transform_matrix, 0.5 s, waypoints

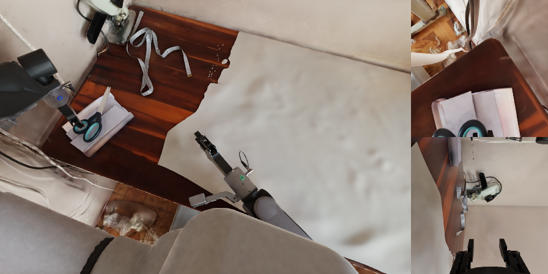R 328 162 106, 54 84 1, -1 0 100, 39. L 267 564 70, -8 7 -99, 56 83 1, 15. Camera 106 68 756, 34 11 -94, 32 -95 0
right matrix: -0.844 -0.008 0.536 0.328 0.536 -0.003 0.844 0.162 -0.006 1.000 0.007 0.106; gripper: 0.039
left matrix: -0.824 0.561 -0.081 0.267 0.556 0.828 0.071 0.564 0.107 0.014 -0.994 0.070; gripper: 0.015

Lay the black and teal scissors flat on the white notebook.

right matrix: -0.845 -0.009 0.535 0.328 0.535 -0.004 0.845 0.162 -0.005 1.000 0.008 0.106; gripper: 0.040
left matrix: -0.816 0.568 -0.108 0.250 0.563 0.823 0.080 0.572 0.134 0.005 -0.991 0.058; gripper: 0.000
